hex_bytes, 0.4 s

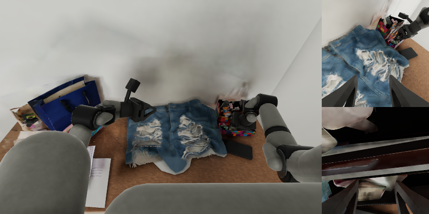R 377 644 495, -8 95 29, 96 15 -23, 46. L -41 447 437, 78 41 46, 60 -31 -74, 41. Base. Camera 687, 0 71 70, 100 0 0

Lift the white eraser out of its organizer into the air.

7FC7D280678D7A18487A180080080080080080087E800800800
